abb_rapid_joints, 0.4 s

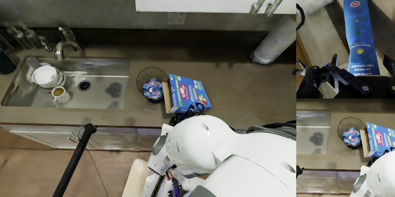R joints 51 5 -2 -166 -116 102 110, 417 145 83, 96 -23 -13, -1 46 -89, 88. Camera 41 236 813, 45 14 -88, 29 -96 0
MoveAbsJ [51.3,5.2,-1.9,-165.6,-116.1,101.6,109.9], vmax, fine, tool0;
g_MoveTo 88.2;

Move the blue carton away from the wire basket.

MoveAbsJ [50.4,5.1,-1.6,-165.6,-116.2,102.8,110.1], vmax, fine, tool0;
